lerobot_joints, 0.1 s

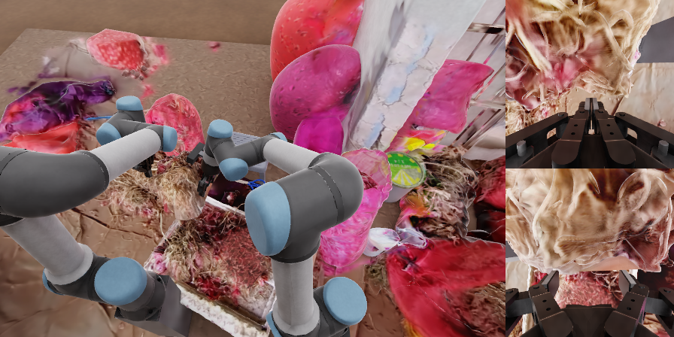R joints -151 -69 107 -125 -74 -44, 384 146 679, -18 22 -96, 93 -27 -23, 70. L joints -186 -82 117 -109 -94 93, 416 374 694, -29 -4 -96, -95 15 28, 1. Camera -171 -45 1630, 57 2 -82, 8 -100 3
{"right_j1.pos": -151.0, "right_j2.pos": -68.5, "right_j3.pos": 106.7, "right_j4.pos": -125.3, "right_j5.pos": -73.5, "right_j6.pos": -44.3, "right_grip.pos": 83, "left_j1.pos": -185.9, "left_j2.pos": -81.8, "left_j3.pos": 117.3, "left_j4.pos": -109.1, "left_j5.pos": -94.1, "left_j6.pos": 93.1, "left_grip.pos": 1}

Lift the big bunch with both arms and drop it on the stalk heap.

{"right_j1.pos": -150.1, "right_j2.pos": -67.4, "right_j3.pos": 105.0, "right_j4.pos": -126.1, "right_j5.pos": -72.7, "right_j6.pos": -43.3, "right_grip.pos": 83, "left_j1.pos": -185.2, "left_j2.pos": -80.9, "left_j3.pos": 116.7, "left_j4.pos": -109.9, "left_j5.pos": -94.1, "left_j6.pos": 94.4, "left_grip.pos": 0}
